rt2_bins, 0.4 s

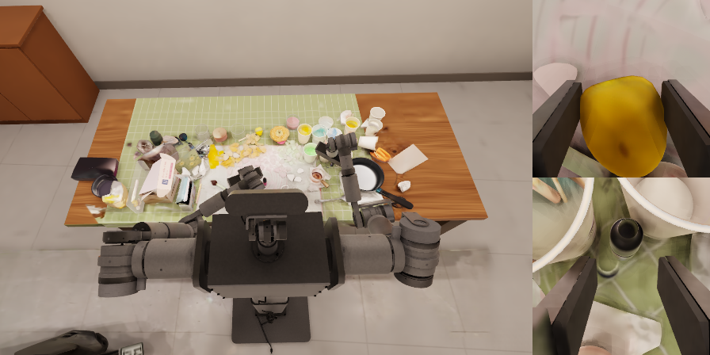R 553 -324 76, 32 -23 -92, -59 -81 0, 28. L 455 112 51, 32 13 -94, 38 -93 0, 37. Camera -170 -6 1255, 48 1 -88, -2 -100 -2

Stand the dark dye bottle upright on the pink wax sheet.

0 130 127 124 128 128 128 165 128 128 128 128 128 128 155
